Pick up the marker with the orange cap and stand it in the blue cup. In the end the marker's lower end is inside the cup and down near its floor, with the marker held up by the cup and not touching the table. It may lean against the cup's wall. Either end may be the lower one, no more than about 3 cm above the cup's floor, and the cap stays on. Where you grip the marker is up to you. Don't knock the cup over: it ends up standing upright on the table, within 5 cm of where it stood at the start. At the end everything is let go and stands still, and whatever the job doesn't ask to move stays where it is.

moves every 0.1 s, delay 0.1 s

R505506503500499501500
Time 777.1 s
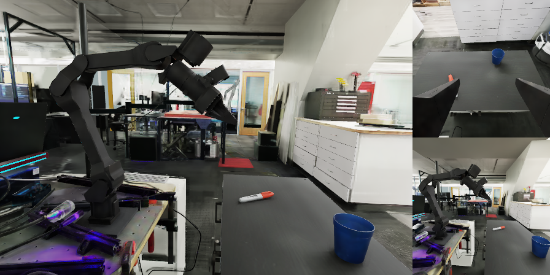C509 R517510381577563495492503400084

R518522513500494504500
R533545526499489507500
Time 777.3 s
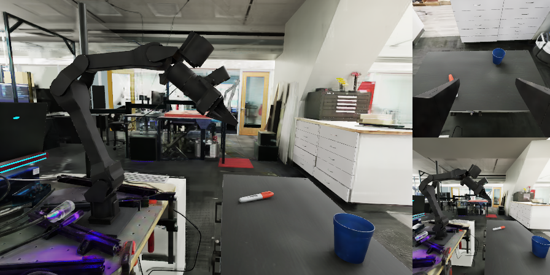C509 R520513382576565497494502400084

R540566539498485510500
R538583549498482512500
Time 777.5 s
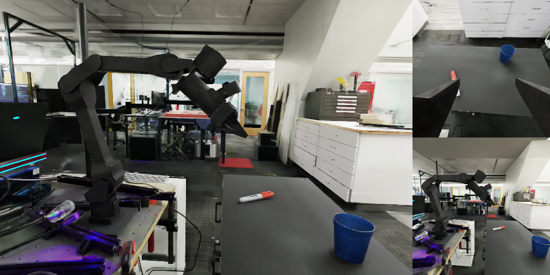C509 R528526390571570504504501400084

R529592555498481513500
R517594556497481513500
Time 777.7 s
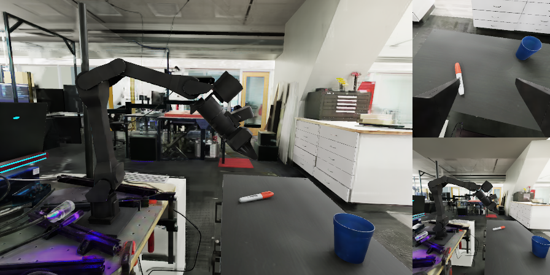C509 R535544400563576512518501402084

R505586551497482511500
R496568539498486508500
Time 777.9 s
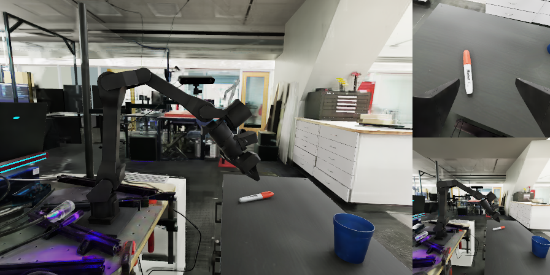C509 R536563411555582518530501405084

R495542523499492505500
R498516509500497502500
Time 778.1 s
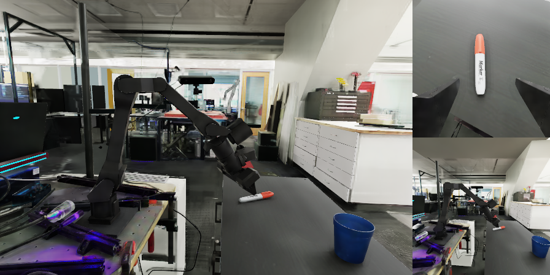C509 R535572416550584521537501407084

R500502502
hold
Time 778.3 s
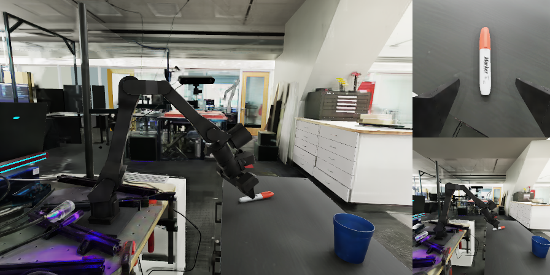C509 R535573416549584521537502407084

hold
hold
R503505502500500500470
